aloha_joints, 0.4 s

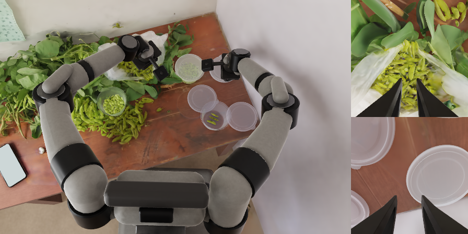R joints -65 30 -86 -60 10 19 -52, 498 -229 54, 0 -1 -100, 100 0 0, 33. L joints -66 26 -76 -76 -25 -4 -68, 506 92 120, 8 9 -99, -66 75 2, 20. Camera -27 -28 1186, 29 0 -96, 3 -100 1
[-1.151, 0.459, -1.327, -1.319, -0.432, -0.067, -1.184, 0.22, -1.129, 0.524, -1.497, -1.055, 0.171, 0.328, -0.909, 0.37]

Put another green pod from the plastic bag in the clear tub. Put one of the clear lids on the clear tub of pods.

[-1.137, 0.462, -1.302, -1.260, -0.466, -0.149, -1.151, 0.24, -1.129, 0.524, -1.497, -1.055, 0.171, 0.328, -0.909, 0.38]
